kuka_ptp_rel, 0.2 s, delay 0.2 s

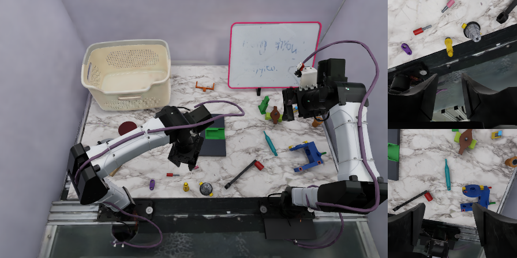R joints -4 75 86 -72 -8 -14, 271 -309 259, 49 10 -87, 20 -98 0, 80. L joints -59 86 81 -77 2 -40, 120 74 185, 5 -13 -99, -31 -95 11, 41. Camera -168 55 940, 49 -1 -87, -1 -100 1

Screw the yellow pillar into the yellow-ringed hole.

R: GRIP(80.1)
L: PTP_REL {A1 -1.07, A2 0.90, A3 -3.24, A4 3.12, A5 0.13, A6 -1.19}
L: GRIP(40.2)
